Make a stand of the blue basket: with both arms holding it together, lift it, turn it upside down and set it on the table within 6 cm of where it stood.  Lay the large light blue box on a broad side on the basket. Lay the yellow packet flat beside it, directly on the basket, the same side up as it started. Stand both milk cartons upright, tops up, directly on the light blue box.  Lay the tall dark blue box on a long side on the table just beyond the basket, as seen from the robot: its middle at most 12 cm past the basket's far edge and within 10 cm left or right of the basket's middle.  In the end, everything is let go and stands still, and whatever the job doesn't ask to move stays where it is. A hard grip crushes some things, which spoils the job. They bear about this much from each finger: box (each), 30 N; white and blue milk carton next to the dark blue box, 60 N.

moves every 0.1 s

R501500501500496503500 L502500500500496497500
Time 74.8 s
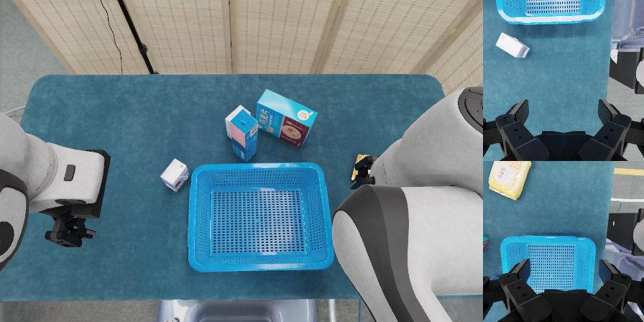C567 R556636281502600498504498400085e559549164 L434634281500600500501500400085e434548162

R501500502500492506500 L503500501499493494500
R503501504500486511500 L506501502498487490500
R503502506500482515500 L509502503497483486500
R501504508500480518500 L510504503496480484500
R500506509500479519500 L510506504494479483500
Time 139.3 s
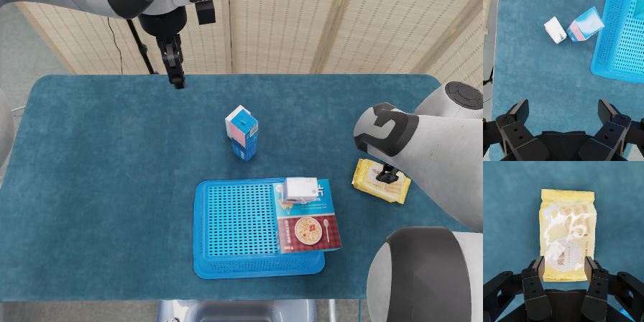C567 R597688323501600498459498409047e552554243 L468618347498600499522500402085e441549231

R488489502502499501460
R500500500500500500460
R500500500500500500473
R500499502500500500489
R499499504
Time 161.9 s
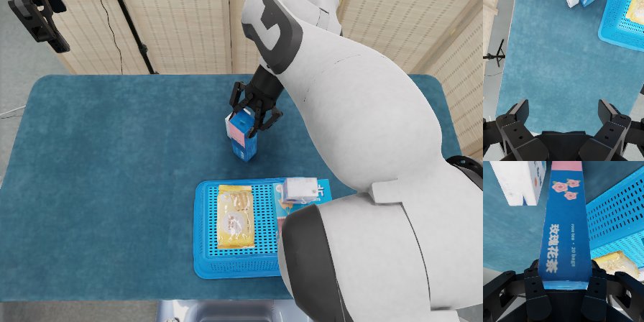C567 R499661337454574452575503434047e537569257 L426594347500600500529500404085e432547229

R502505501
R502505501
R502505501
R502505501
R502505501
R502505501
R502495502
R502486502
R500476500499501494500
R497465498500502490500
R495466499499502491500
R494471499499502493500
R497481500499502496500
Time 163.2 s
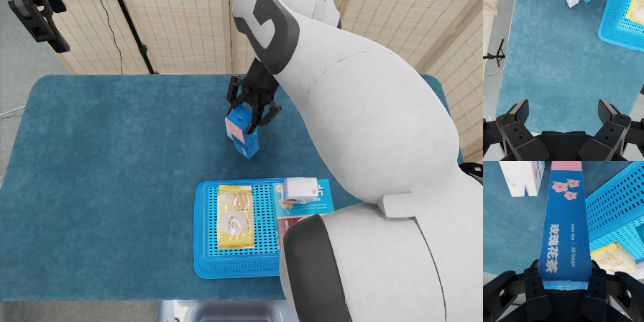C567 R498654337458578453575500433047e537566254 L426594347500600500529500404085e432547229

R501489501498502497500
R502493502498502497500
R503494502498502498500
R502494502
R501494502
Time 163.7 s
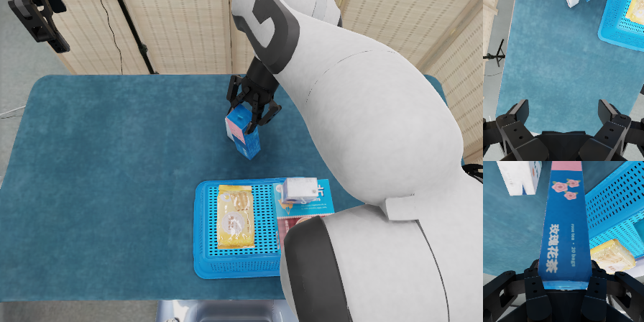C567 R499653336459578453573497432047e537566254 L426594347500600500529500404085e432547229

R500495503
R499496503
R499499502
hold
R500502501
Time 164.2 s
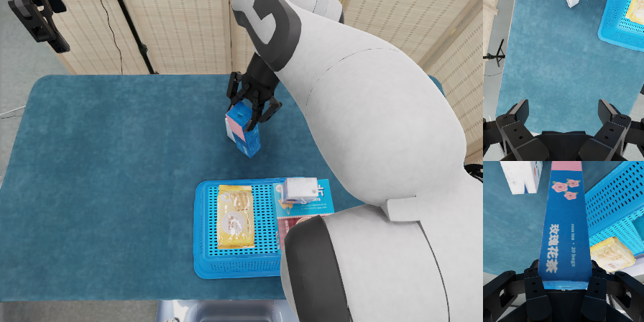C567 R499652337459578453573497432047e537566254 L426594347500600500529500404085e432547229

R500503501
R500503501
R500503501
R500502501
hold
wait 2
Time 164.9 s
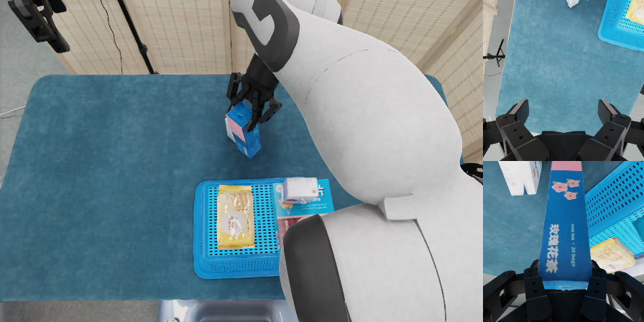C567 R499652337459578452573497432047e537566254 L426594347500600500529500404085e432547229

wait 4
R500501498500500497500
R500502497500501493500
R498503495501503486500
R495504493503505480500
R491504493505506476500
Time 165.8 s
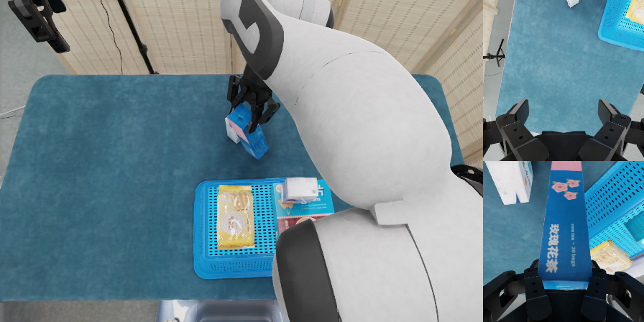C567 R500654337467582453572489431047e535566253 L425594347500600500529500404085e432547229

R490503491506507474500
R490502490507508475500
R492502489508509475500
R495504489509510476500
R497506488509510477500
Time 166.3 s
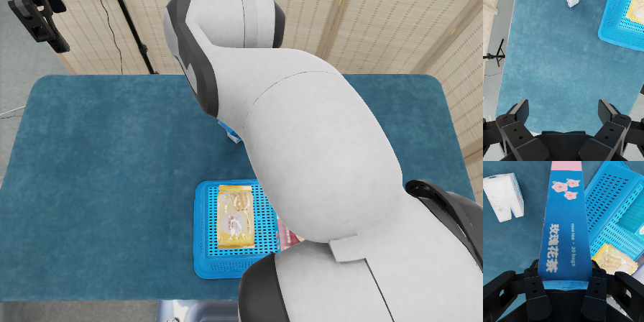C567 R495656335497593462557470423047e527565248 L425594347500600500529500404085e432547229

R497508488510510478500
R497510489511509478500
R496512490512509478500
R496514490512509478500
R496518492513509478500
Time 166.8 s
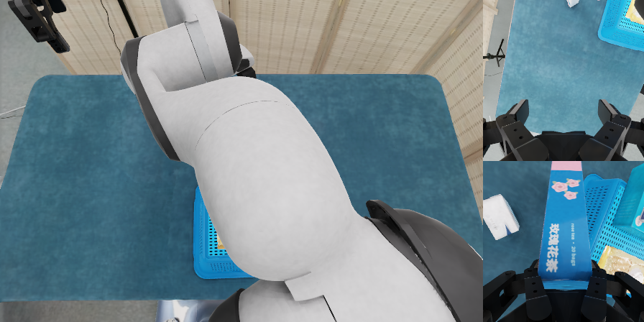C567 R493658333522594474538467414047e520565242 L425594347500600500529500404085e432547229

R497522495514508478500
R497528497515508479500
R498531499516508479500
R499535500517507479500
R499537501517507479500
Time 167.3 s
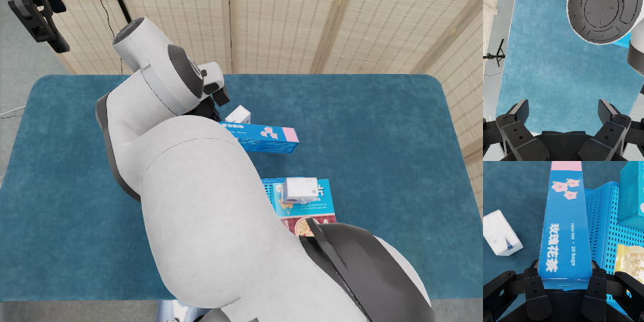C567 R491667333546588487521475405047e510570239 L425594347500600500529500404085e432547229

R500540502518506480500
R500543503518506480500
R501547506519505481500
R501549507519504481500
R501538508515503486500
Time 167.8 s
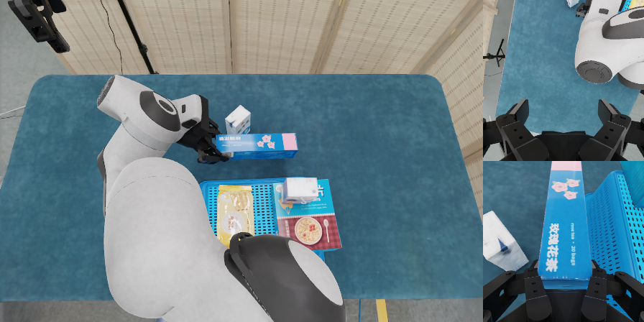C567 R490682333566575500509492401047e500581237 L425594347500600500529500404085e432547229

R500537510510501491500
R500535511506500496500
R501532511504500498500
R502529509
R501526506
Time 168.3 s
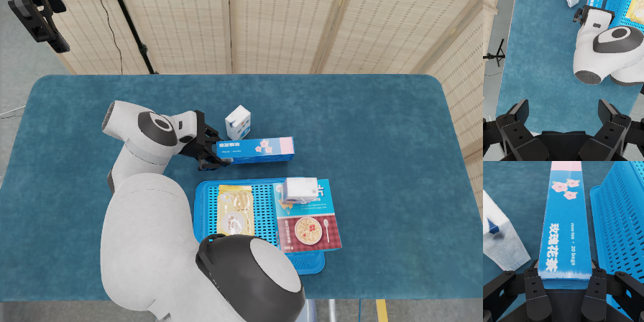C567 R491694335571570505509498400047e494591238 L425594347500600500529500404085e432547229

R500524504
R499522502
R498518501500501503500
R497517500500501503500
R497516500500501504500
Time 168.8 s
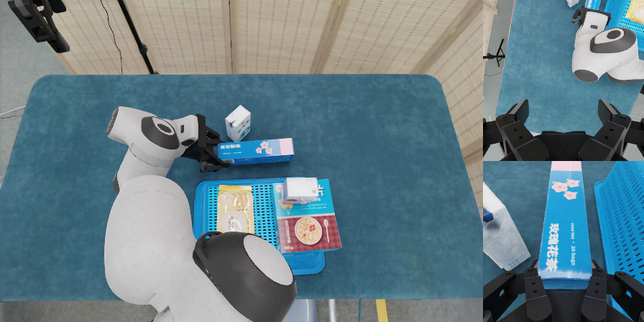C567 R491698336572569506509499400047e493594239 L425594347500600500529500404085e432547229

R497515500500501504500
R498515499500501504500
R498516499500501503500
R498516499500502503500
R498517498500502503500
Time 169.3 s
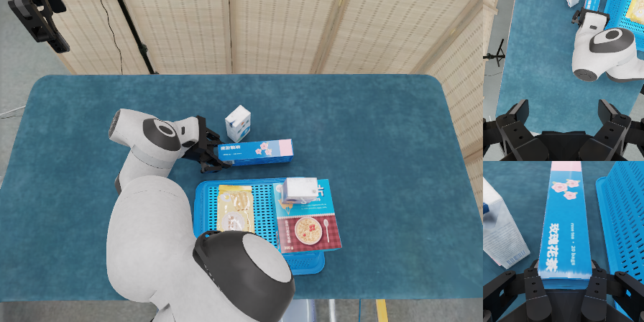C567 R491701336572569506510499400047e493596240 L425594347500600500529500404085e432547229

R498515499500502503500
R498512499500501503500
R498510499500501504500
R497509499500501504500
R498508498500502504500
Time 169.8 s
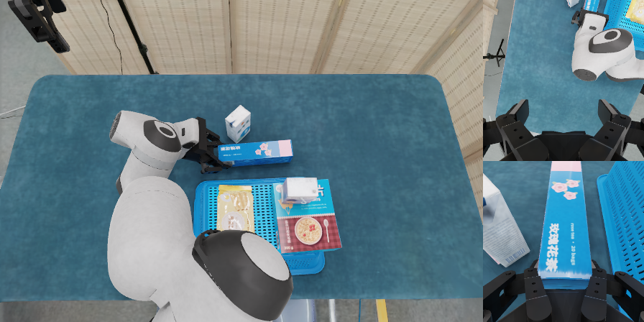C567 R491702336572569507510499400047e493597240 L425594347500600500529500404085e432547229

R498508498500502504500
R499507498499502503500
R499505497
R499503497
R498501498
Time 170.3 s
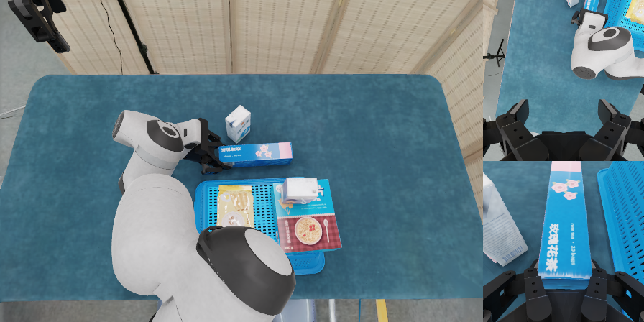C567 R491704336571570506509499400047e493597241 L425594347500600500529500404085e432547229

R498500498
R498500498
R498500498
R498500498
R499500498
hold
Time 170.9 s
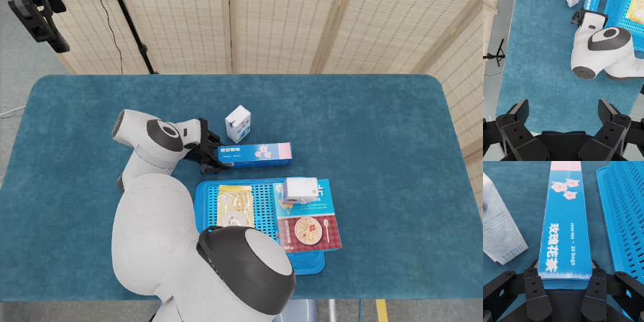C567 R490704336570571505508499400047e494597241 L425594347500600500529500404085e432547229

hold
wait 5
R500499499500500500528
R500499499500500500528
R497496499500500500527
R496493499500499500513
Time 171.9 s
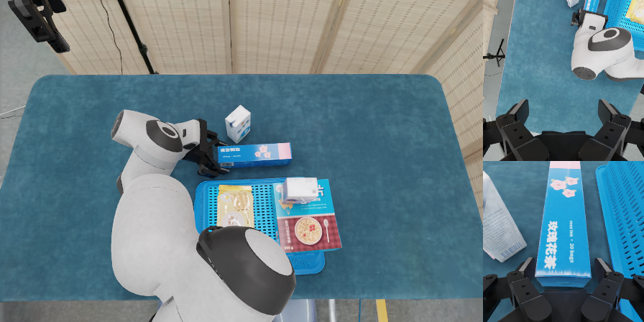C567 R490704335570572505508499400074e494596241 L425594347500600500529500404085e432547229

R486482499
R477472499
R467462499
R460456499
R473453506498495503500
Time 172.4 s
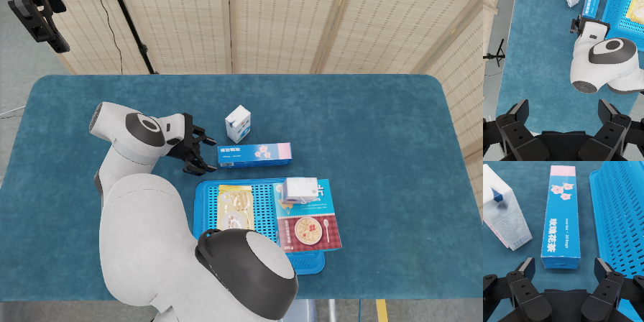C567 R480694334569573505508499400074e494594240 L425594347500600500529500404085e432547229

R489454514495491507500
R508457521491488511511
R520458525489486513511
R527465526489484515510
R529471524489483516500
